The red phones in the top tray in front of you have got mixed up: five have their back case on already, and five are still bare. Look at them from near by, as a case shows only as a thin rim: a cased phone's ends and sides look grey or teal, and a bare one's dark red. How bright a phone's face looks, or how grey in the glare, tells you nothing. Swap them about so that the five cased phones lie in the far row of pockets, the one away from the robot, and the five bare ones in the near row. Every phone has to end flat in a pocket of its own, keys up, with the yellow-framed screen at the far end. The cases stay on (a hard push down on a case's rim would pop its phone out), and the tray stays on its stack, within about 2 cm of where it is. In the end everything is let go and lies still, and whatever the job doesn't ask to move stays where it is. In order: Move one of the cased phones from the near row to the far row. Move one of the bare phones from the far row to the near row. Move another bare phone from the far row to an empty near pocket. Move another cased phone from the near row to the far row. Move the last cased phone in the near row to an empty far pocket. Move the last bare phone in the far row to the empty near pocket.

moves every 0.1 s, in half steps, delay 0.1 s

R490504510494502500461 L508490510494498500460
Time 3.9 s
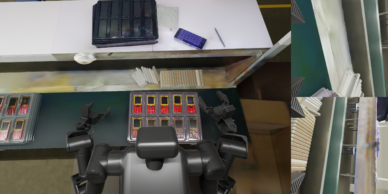C569 R593724343474527593596498527108e591743213 L426763337521559578596501473108e424746214

R483508519488502499461 L517480519490498502460
R463504530484500497466e560512581 L536458536486498505465
R456508536480502495481e556520626 L544456542488498503479
R469500523490500494495 L534456535492500502494
R479486519500498498500 L515478517488496503500e384434555
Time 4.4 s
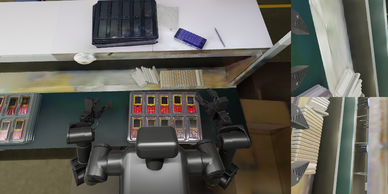C569 R586728348477540589597501525069e600745230 L435757343520566572596499474069e415747231

R471508519486502499500 L517474517476490505500e364410592
R449518528476504497500e564478627 L539456524468488505500e333360616
R449516530476504493500e595450606 L549446526464486504500e328328630
R437526527468504493500e630410586 L557450515452480506500e337298651
R427536523460506492500e640384592 L552464504438472509500e367292670
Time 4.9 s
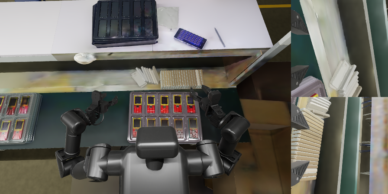C569 R578729354480548585598502522069e609741247 L447752350522569569595499470069e398734246

R435550513458506492500e616390589 L532486493435468513500e411320658
R438564503454508490500e588392596 L515510479431464519500e459366648
R438556501460506492500 L517518473437468521500e504418632
R446532504474502495500 L525514477453478518500e515440605
R448526502478502495500e503452576 L545508476464490512500e512430586
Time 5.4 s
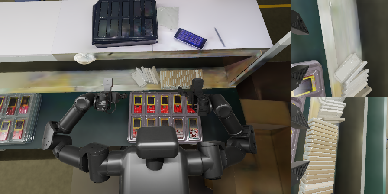C569 R562739355487573567599504515069e626722268 L459750347508592539599496488069e388711272

R444528501476504495500e490462581 L559506471472494507500
R452526498478502495500 L549506472476494507500
R450524496478502497500 L546508462478496507500
R450524492476504497500e487450567 L544512454478494505500
R450526490476504497500e493432566 L546514448476494505500
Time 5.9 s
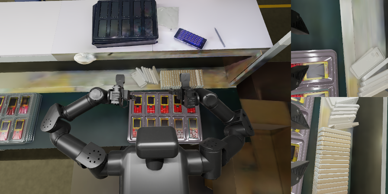C569 R550745354490585552599504511069e622716283 L472751339503598519600498494069e392698287

R463524490478506493500 L539514442478496505500
R465526486476504493500 L533514438482496505500
R463524484476504495500 L531516435482496505500
R478512493486504497500 L520510459488498503500
R481514489486504497500 L514508459
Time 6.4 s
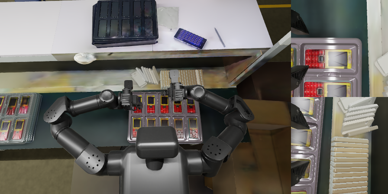C569 R540752350495594533600503506069e618704297 L481755324500600501600500499069e396692294

R479520479480504497500e481468529 L515510443e496482498
R475524475478504495500 L519516425e498480500
R485512489488502497500 L508508456
R489514486486502499500 L506508456
R491516482484504497500e489474517 L506508454
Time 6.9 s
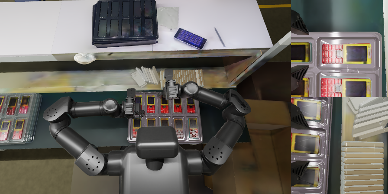C569 R536756345498598519600502503069e614698303 L484757312499600500600501499069e396689294

R491516480484504497500e487468519 L506512446e500486502
R493510486488504497500 L504510458e502480504
R498508492492504498500 L501504470
R498508490492502498500 L503504476
R500506490492502498500e496466510 L503504480
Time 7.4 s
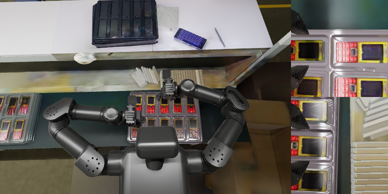C569 R534758341500600508600500500069e611694306 L486759303499600500600501500069e396687295

R500506492494502498500e498458510 L501504480e504480506
R506502500498502498500 L499504482e504474506
R504504498496502498500 L499500486
R502506496 L501502486
R500504494496500498500e496472506 L501502486
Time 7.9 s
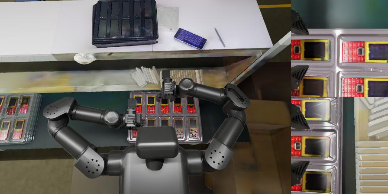C569 R533760339500600503600500499069e611690307 L486760298499600500600501499069e397685295

R500504494e496466506 L500502490
R504498502 L500502492e502484504
Le502484504
hold
hold
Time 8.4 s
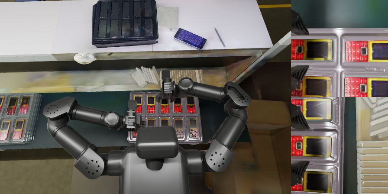C569 R533760338501600501600499500069e610686308 L486760297499600500600501499069e397684296

hold
R502518494498502500500 L502518492
R503534486 L505536486
R505534488 L503534482498502500500
R504522492 L500524490
R502522500e500490502 L500524498e506490508
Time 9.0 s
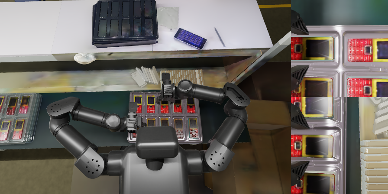C569 R534765337501600500600499499069e610687308 L487765295500600501600500499069e399685297

R502530500e498492502 L498530498e510490510
R506526502 L500524502
R502520502 L504520502
R500512502500502500474 L502516502500500502474
R500506500500502500474 L500508500500500502473
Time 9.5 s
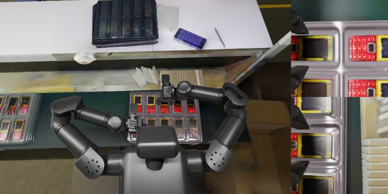C569 R534770336501600500600499498064e610687308 L487771295499600500600501498064e401685299

R502502500500500500480 L500502500500500500479e506482506
R502500500500500500489e498484502 L500500500500500500484e504478504
R500476500500500500489e502474502 L500476500500500500484
R502454500500500500489 L500454500500500500484
R486452493 L489452515
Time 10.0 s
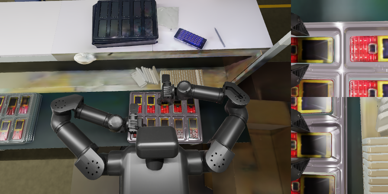C569 R534768336501600500600499498055e610685308 L487768294499600499600501498060e401682299

R475462483 L477464527
R458472464 L460474540
R446476456 L450476548
R454482462 L458482542
R454490462 L458490542
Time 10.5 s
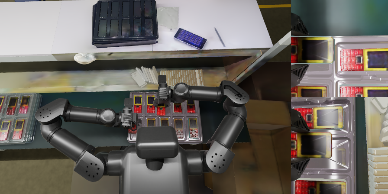C569 R526760329501600500600499497055e606683311 L479761301499600500600501497060e392678290

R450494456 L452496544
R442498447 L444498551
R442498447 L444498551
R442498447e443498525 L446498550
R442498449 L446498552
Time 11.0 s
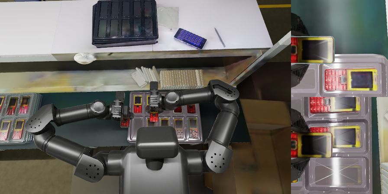C569 R512759317500600500600500497050e595684316 L465760313499600500600501497060e385678279

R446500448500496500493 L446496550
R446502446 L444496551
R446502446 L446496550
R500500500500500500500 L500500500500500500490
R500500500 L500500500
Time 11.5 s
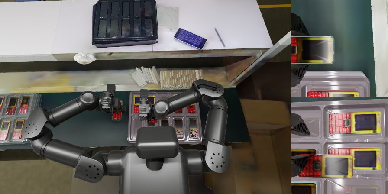C569 R501759307500600500600500499044e583685320 L453760323498600501600502499060e383679275

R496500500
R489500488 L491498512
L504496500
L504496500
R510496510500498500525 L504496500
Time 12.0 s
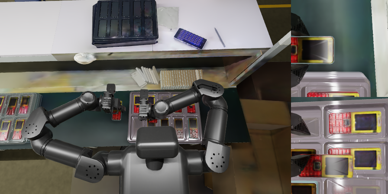C569 R501759307500600500600500497044e584684319 L453761322498600500600502497060e383679275

R523492519500498500525 L504496500
R535490530500500500519 L502498500
R536492534502500500507
R529494531
R525494525
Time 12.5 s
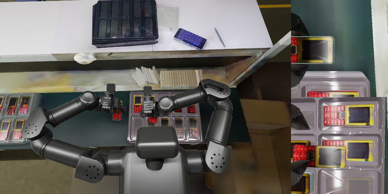C569 R508758313501600500600499499067e590683318 L453760322498600500600502497060e383679275

R515496517
R513498513
R513500511
R513500513
R513498513
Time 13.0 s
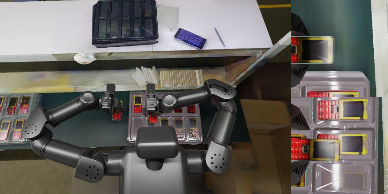C569 R511758316501600501600499499067e594682317 L453760322499600500600501497060e383679275

R513498513
R513500513
R508500510e506486498
R504500506e502486500
R504500506
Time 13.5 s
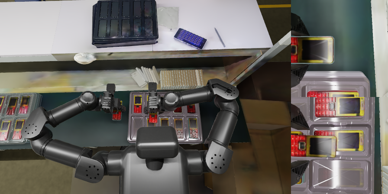C569 R513757318500600501600500499067e596681316 L453760322499600500600501497060e383679275

hold
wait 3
R500504500
R500510500
R500514500500502498500
R500516500
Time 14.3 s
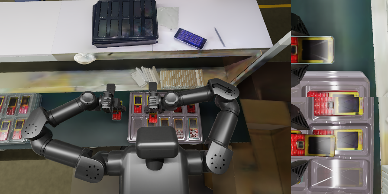C569 R514759318501600501600499498067e596681316 L453760322499600500600501497060e383679275

R498516500
R500516500
R500514500
R498514498
R498514500
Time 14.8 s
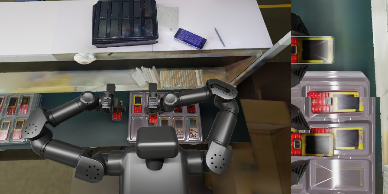C569 R514762318501600501600499498067e596682316 L453760322499600500600501497060e383679275

R498512498
R498514500
R498516498
R500514498
R498506498
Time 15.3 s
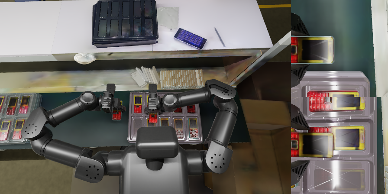C569 R514765318501600501600499498067e596683316 L453760322499600500600501497060e383679275

hold
hold
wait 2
R500502500500502502476
R500502500500502502476
R502500500500500500481
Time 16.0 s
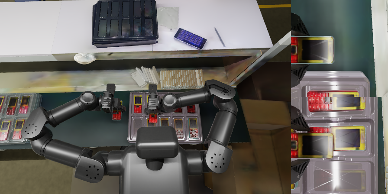C569 R514766318501600501600499497055e596683316 L453760322499600500600501497060e383679275

R500498500500500500489
R500474500500500500489
R500452500500500500489
R486460495 L496500506
R477482485 L490498510e502486502
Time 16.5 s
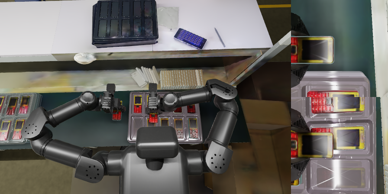C569 R513760318501600501600499497055e594682317 L453760322499600500600501497060e383678275

R460496462 L479498521e502484500
R448496452 L473496525
R462498464 L481498519
R464498466 L483500519
R454500458 L477500523500498498490
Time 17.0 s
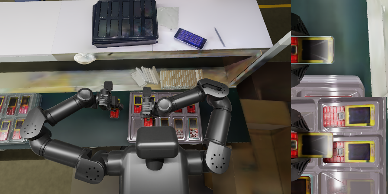C569 R505759311501600501600499497055e586682319 L449760326499600500600501497060e383677275

R450498454500496500490 L475498525
R456504460 L477498523
R460506466 L479500521
R467508469e458520502 L481500521
R473508477e468520499 L487498517
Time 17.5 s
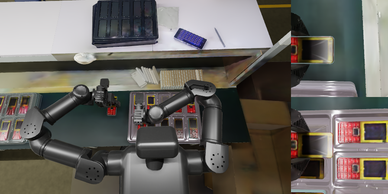C569 R494760301501600501600499498055e573684321 L444760330500600500600500498060e383677275

R479506483 L490498510
R483506489 L492500510
R486506491 L492500510
R488508491 L494500508
R490506492 L494500506e502488502
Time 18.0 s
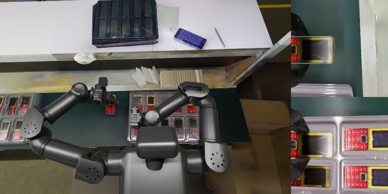C569 R490762297501600501600499498055e567687321 L442760333500600500600500498060e383676275

R492506494 L494500506e502488504
R490506494 L492498508
R490508492 L494500506
R492506496 L496500506
R496502498 L498500504
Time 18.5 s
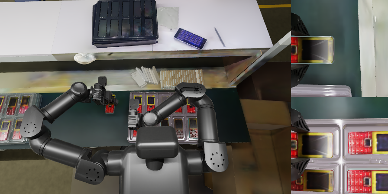C569 R488763295501600501600499498055e564688321 L441760334500600500600500498060e383675276

R498500502
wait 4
R498506500
R498512500
R500516500
R500510500
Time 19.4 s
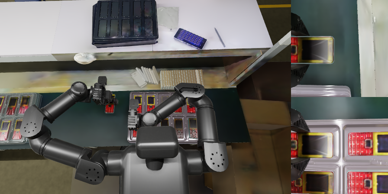C569 R487765295501600501600499498055e564689321 L441760334500600500600500498060e383675276

R500510498
R500514498
R502518498
R502516500
R500514500
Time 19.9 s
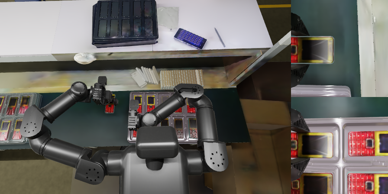C569 R487768295501600501600499498055e563690320 L441760334500600500600500498060e383675276

R500514498
R500516498
R502512498
R502506498
R500500500
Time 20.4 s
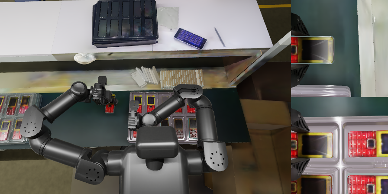C569 R487770295501600501600499498055e563691320 L441760334500600500600500498060e383675276

hold
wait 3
R500502498500500500514
R500502498500500500514
R502500500500500500512
R502500500500500500505
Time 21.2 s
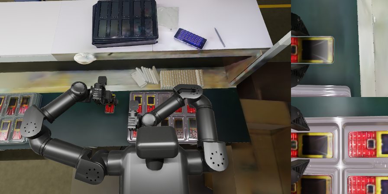C569 R487770295501600501600499498067e563691320 L441760334500600500600500498060e384675276

R500476500
R500452500
R512450509 L514500499
R527466515 L528500501
R549476522 L550500498
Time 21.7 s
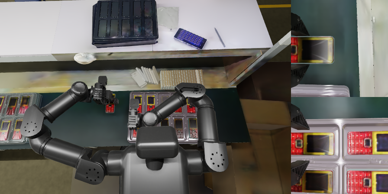C569 R490763296501600501600499498068e567688321 L443760334500600500600500499060e385674278

R561476527 L562500499
R549482524 L550500496
R549490524 L550500496
R559496525 L560500499
R565496529 L566498497
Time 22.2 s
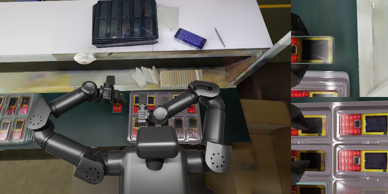C569 R503760303501600501600499498068e583685319 L457760335500600500600500499060e390672285

R567498527 L564500497
R567500527 L568500497
R565500527 L566500497
R565498529 L566500497e532510537
R567498531 L568500499e534516537
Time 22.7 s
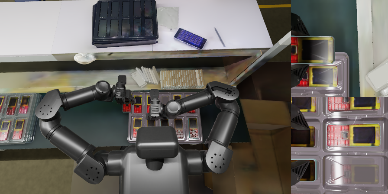C569 R519759309501600501600499498068e601683313 L473759336499600501600501499060e398670295

R565500529 L568500497
R567500529 L566500499
R569498531 L564500501
R566498533 L562500499
R566500533 L564498501e539526530
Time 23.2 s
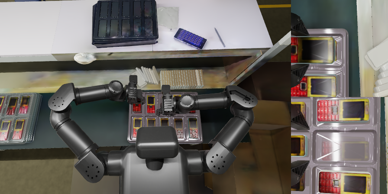C569 R535759316501600501600499499068e617681303 L489759335500600500600500498060e409672304

R568500533 L566498501e541534532
R568500533 L568500499
R568498533 L566500499
R570498533 L566500501
R565498531 L564500501e547530524
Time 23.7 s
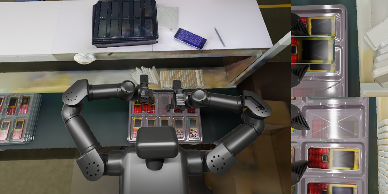C569 R550759322501600500600499499068e626680294 L504759336500600500600500498060e420675311

R565500531 L562498501e547538520
R570500533 L568500499
R567500531 L566500499
R561500529 L560504501
R555500526 L552508502e544534510
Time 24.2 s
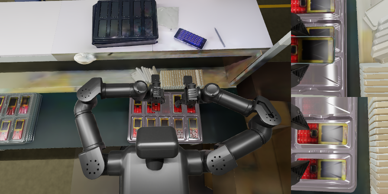C569 R566759329501600501600499499068e632679285 L520759336500600500600500498060e433681316

R547498522 L542508500e536538506
R537498518 L536508496
R527500513 L526504499
R523500511 L520506501
R520498509 L516508501
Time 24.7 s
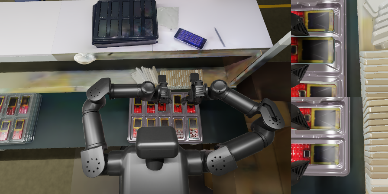C569 R575760333501600501600499498068e634679282 L530761336500600500600500498060e442686318

R518498509 L516508501e512522499
R516498509 L514508501e510524500
R514500507e500488498 L514506497
R514500507e500488498 L512504497
R516498507 L512506499
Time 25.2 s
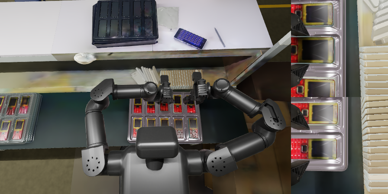C569 R579760335501600501600499498068e635678281 L533763337500600500600500498060e445689318

R512498505 L510504500
R506500504 L504502498
hold
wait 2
L500510498
L500520500
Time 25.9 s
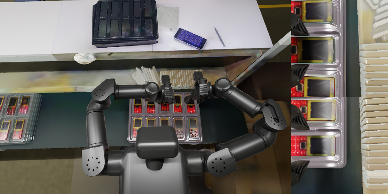C569 R580759336501600501600499498068e635677281 L534763337500600500600500498060e446689318

L498528500
L498530500
L500524498
L500518498
L502510500500500500514e500516498
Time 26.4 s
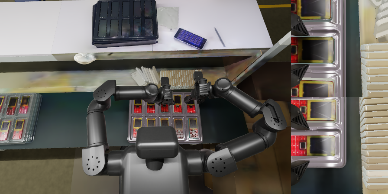C569 R580759336501600501600499498068e635677281 L534769337500600500600500498060e446692318

L502504498500500500509e500514498
L502500498500500500507
hold
L500474498
L500452498
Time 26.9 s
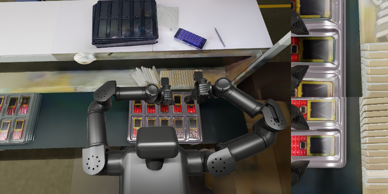C569 R580759336501600501600499498068e635677281 L534769336499600500600501498068e446693318

Re498488502 L502452490
R500502500e498488504 L499468478
R500504502 L498476452
R498508500 L497476436
R496510498 L499484426
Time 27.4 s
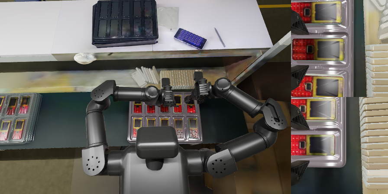C569 R580760336501600501600499498068e635676281 L534761330499600500600501499068e445691318

R496510500 L499492426
R498508498 L497496442
R498508498 L495500440
R498510498 L497500434
R498510498 L497502438
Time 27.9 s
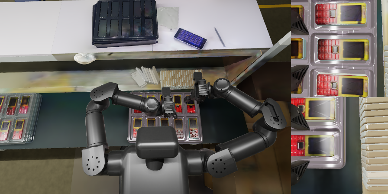C569 R580762336501600501600499498068e635677282 L534759314500600501600500499068e445691318

R498510498 L500508446
R498508498 L498512452
R500508498 L498512454e512494501
R500506498 L496510462e510490502
R500504498 L497506478
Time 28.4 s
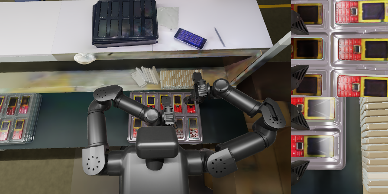C569 R580763336501600501600499498068e634677282 L534761301500600500600500499068e447692318

R498504500 L499508484
R498504500 L501508486
R500502500 L499508484
L499508484
R500502500 L499508486
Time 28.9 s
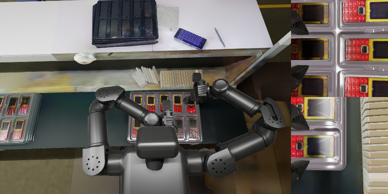C569 R580764336501600501600499498068e634677282 L533763297499600501600501499068e449692318

L499508486
R500502500 L499508488
L500506490
L500504496
L500502498
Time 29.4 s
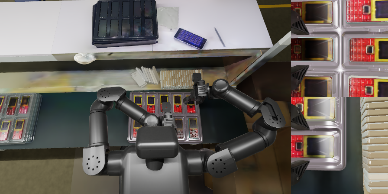C569 R580764336501600501600499498068e634677282 L533764295499600501600501498068e450693318

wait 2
R502506500498498500500 L500506498
R502512500 L500512496
R502524498 L498522496
R502530498 L498530498
R502526496 L498526498
